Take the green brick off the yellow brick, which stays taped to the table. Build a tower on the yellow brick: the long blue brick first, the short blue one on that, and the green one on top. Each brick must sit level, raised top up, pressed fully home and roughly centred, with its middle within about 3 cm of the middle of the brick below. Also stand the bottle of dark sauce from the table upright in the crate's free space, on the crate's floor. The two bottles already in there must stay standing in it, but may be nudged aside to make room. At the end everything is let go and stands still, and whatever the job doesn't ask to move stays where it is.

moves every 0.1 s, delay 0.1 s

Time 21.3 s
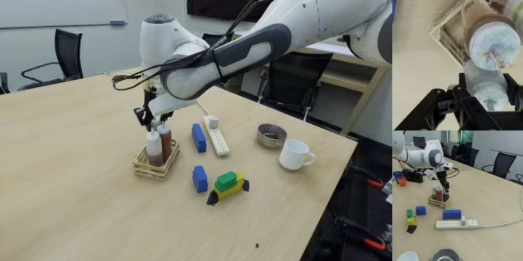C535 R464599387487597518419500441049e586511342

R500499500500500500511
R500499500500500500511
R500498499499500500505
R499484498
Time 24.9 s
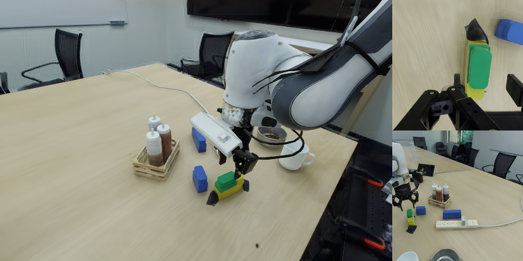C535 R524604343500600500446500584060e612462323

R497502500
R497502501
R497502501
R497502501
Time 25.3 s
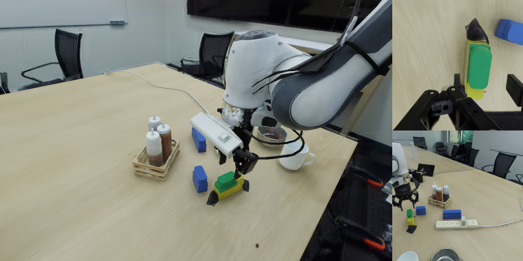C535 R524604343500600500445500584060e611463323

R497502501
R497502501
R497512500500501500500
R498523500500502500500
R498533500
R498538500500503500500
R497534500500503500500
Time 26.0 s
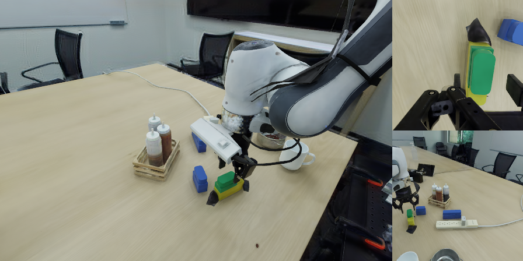C535 R524611343500600500446500584060e608465324

R497527500500503500500
R496516500500503500500
R496507500
R496501499
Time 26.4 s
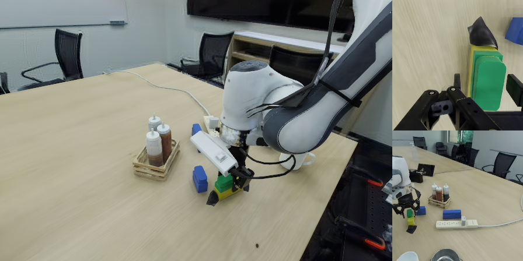C535 R525618343501600500447501585060e604469325

R496498499
R497498499
R499499499
hold
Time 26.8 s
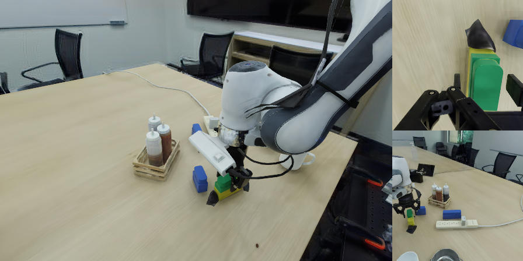C535 R523618343500600500448500585060e604470325

hold
hold
hold
hold
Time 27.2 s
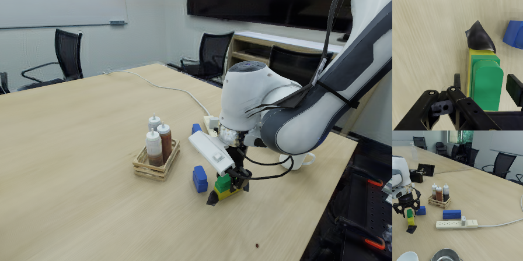C535 R523618343500600500449500586060e604470325

R501500500500500500460
R501500500500500500460
R501500500500500500460
R501500500500500500460
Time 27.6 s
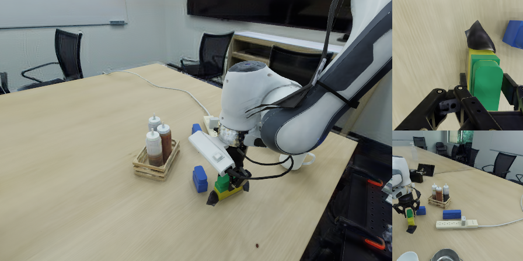C535 R523618343500600500449500586038e604470325

R501500500500500500462
R501500500500500500469
R501488500500500500469
R501477500500500500469
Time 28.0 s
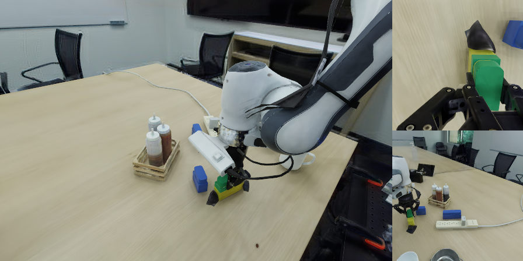C535 R523618343500600500449500586031e604469325

R496467502500490500490
R491458505500481500490
R484461508500467500490
R478467512501456501490
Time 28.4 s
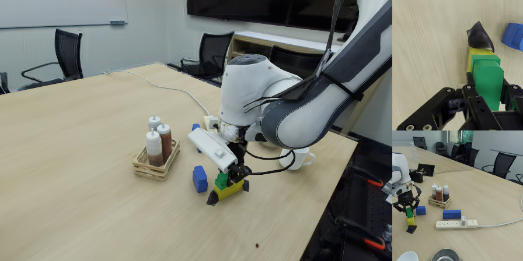C535 R521611343500600500438500578031e606468325

R476477515500449500490
R478487515500447498490
R476492515500445498490
R474496515500445498490
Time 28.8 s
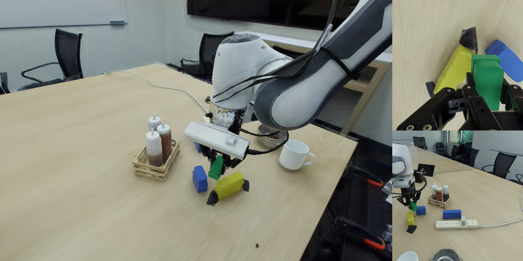C535 R514605347498600500405498532031e607468328

R473499514500447498490
R474500514500449498490
R477505512500458498490
R481510510500466498490
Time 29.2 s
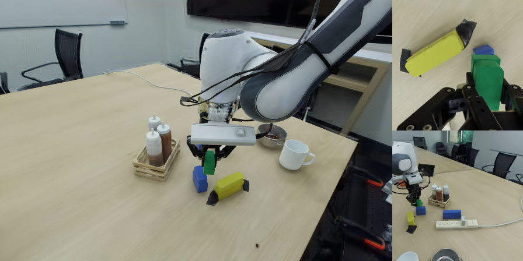C535 R508604350499600500401499490031e605471332

R487516508500478498490
R491520505500486498490
R494515504500492499490
R495508504500494499490
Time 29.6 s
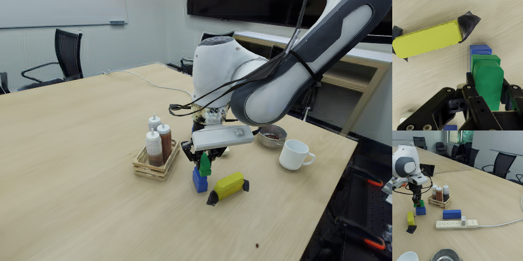C535 R506609350500600500403500474031e602475334

R495502504500496500490
R494498504500496500490
R495497504500497500490
R496498504500497500490
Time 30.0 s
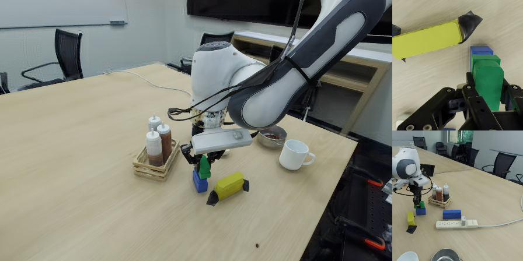C535 R505610351500600500404500473031e601476335

R498499504
R500500503
hold
hold
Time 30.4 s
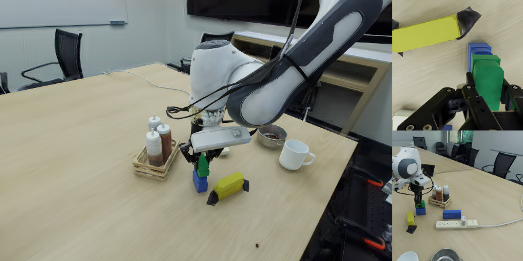C535 R505610352500600500404500471031e601476336

hold
hold
hold
hold
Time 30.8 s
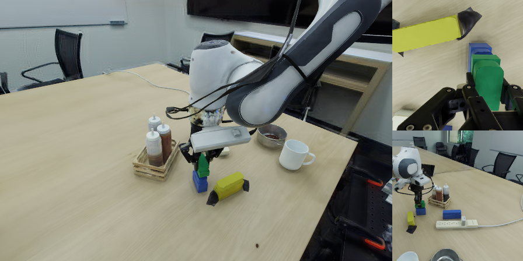C535 R505610351500600500405500470031e601477336

hold
R499502499500499500490
R497504499
R497506499
R497507499
R498508500
R498507500
R498506500
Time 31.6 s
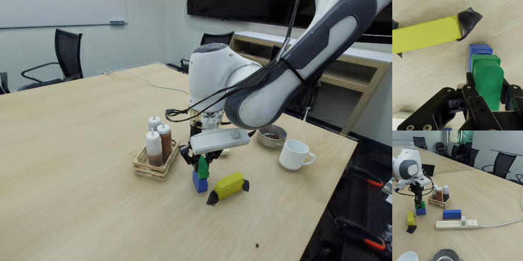C535 R505612351501600499405501470031e600478336

R497506500
R497505500
R497504500
R497503500
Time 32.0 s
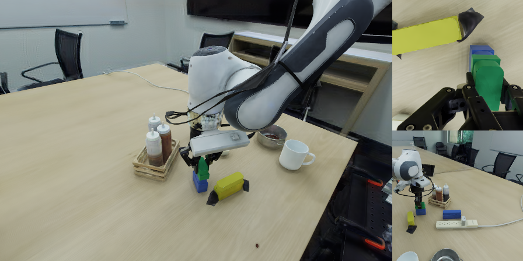C535 R505613351501600499405501470031e599479337

R497502500
R497502500
R497502500
R497505500
R498508501
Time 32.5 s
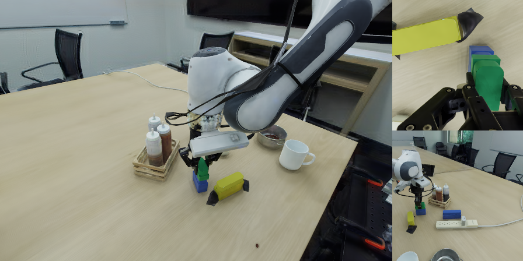C535 R504614351501600499405501470031e599479337

R499510502
R500511502
R500510502
R500511502
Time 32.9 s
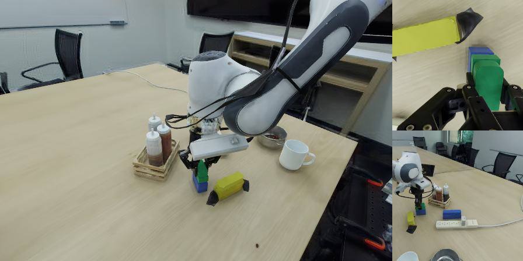C535 R504616351500600499405500470031e598480337

R500511502
R500510502
R499507502
R500506502
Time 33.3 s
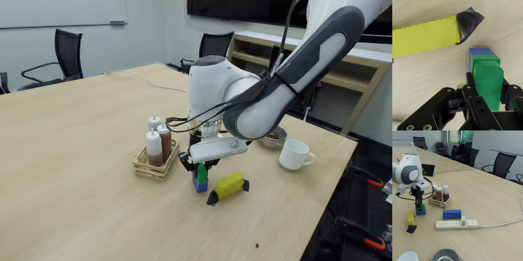C535 R504618351500600499405500469031e598481337

R500506502
R500506502
R500506502
R500506502
R500506502
R500506501
R501506501
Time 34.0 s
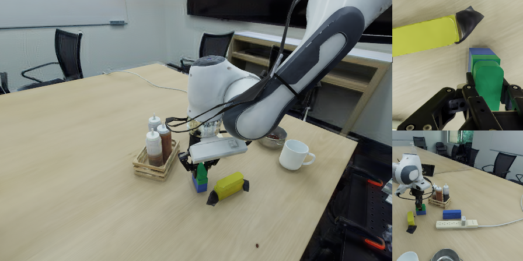C535 R504618351500600500405500469031e598481337

R501506501
R501506501
R501506501
R501506501
R501503500500500500517
R500500500500500500517
R500489500500500500517
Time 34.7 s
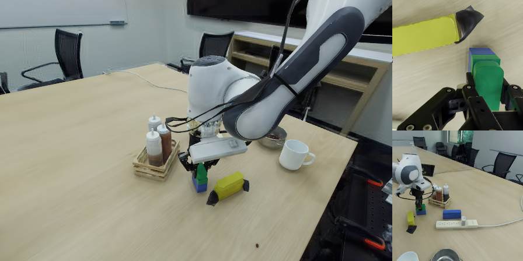C535 R504618351500600500405500469037e597481337

R500477500500500500510
R499458509
R502443517
R507448542500502499500
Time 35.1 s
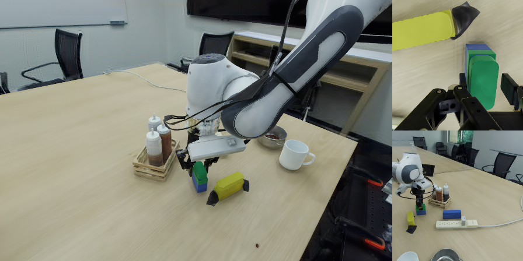C535 R502614353498600501405499469047e599480338

R511458563499504498500
R513471578498505498500
R512481582497505498500
R509493576496505498500
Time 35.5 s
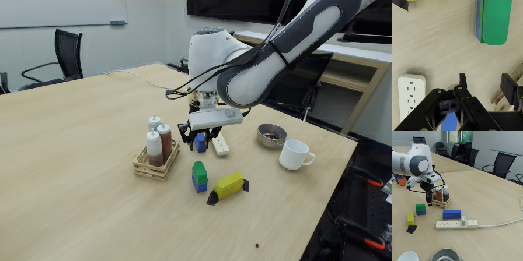C535 R504604377499600504404500473047e602479342

R504503568495504498500
R500511554495503499500
R497515544495503499500
R495513529495502499500
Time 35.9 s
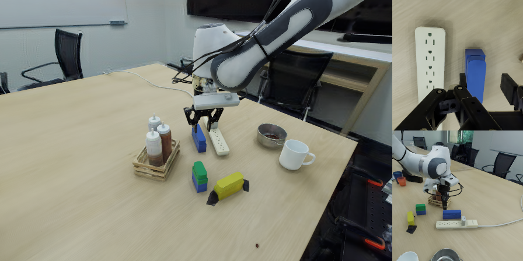C535 R506607398500600504403501476047e602485350

R495509519495502499500
R495502508495501500500
R496496500496501500500
R498492496496501500500
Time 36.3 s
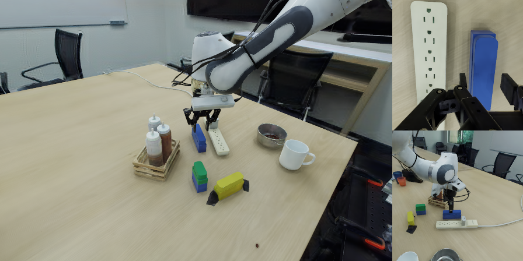C535 R505612404500600504403501477047e600491353

R499490495496501500500
R500489494496501500500
R501490494496501499500
R501491494496500499500
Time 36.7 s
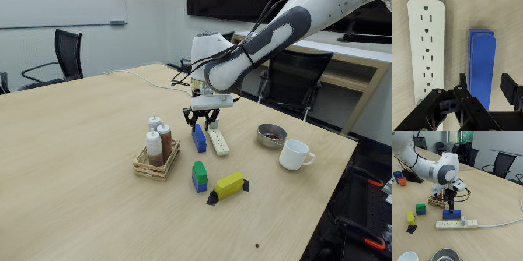C535 R505611404500600502402500478047e600491353

R502493495
R501495496
R502496497
R502497498
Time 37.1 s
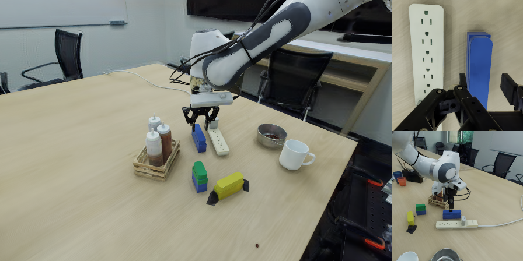C535 R505610403500600500403500478047e600491353

R503498499
R503499500
R503500500
R503500500
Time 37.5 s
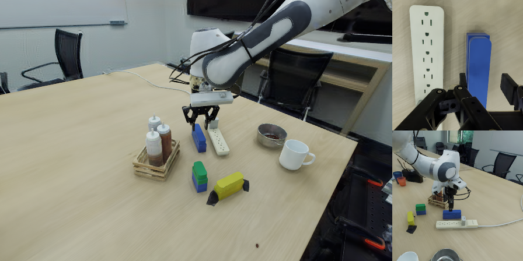C535 R505609403500600500403500478047e600491353

R502500499
R502500498
R501500498
hold
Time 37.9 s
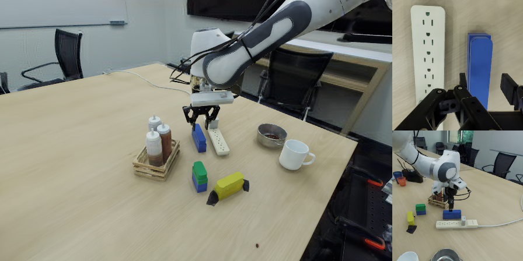C535 R505610403500600500403500478047e600491353

hold
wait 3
R499507501
R499513501
R499518501
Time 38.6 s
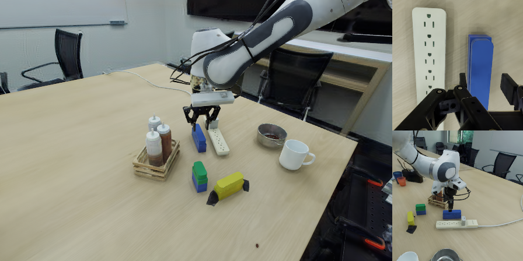C535 R506610402501600499403501478047e600490353

R497523502
R495527503
R494529505
R493530505
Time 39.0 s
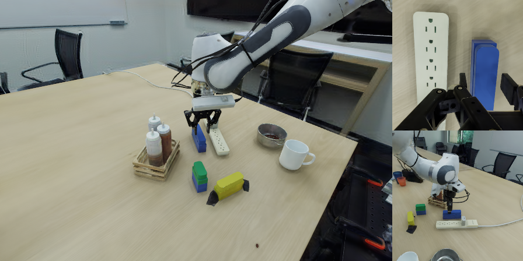C535 R507615401502600498403501477047e599492354

R492529506
R492527507502499502500
R491525508502499502500
R491519509502499502500
